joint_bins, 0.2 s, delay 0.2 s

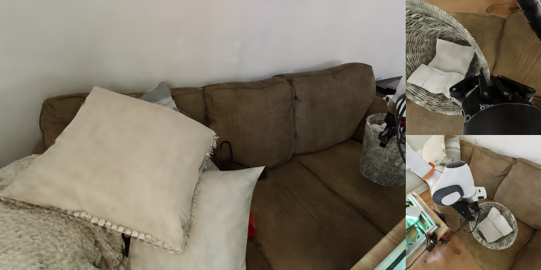R joints -51 23 1 -136 -35 166 -17, 344 -394 303, -2 -19 -98, 0 98 -19, 8. Camera 72 725 853, 69 -45 -57, -51 -86 6

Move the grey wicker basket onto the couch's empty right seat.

127 136 127 136 128 129 126 0
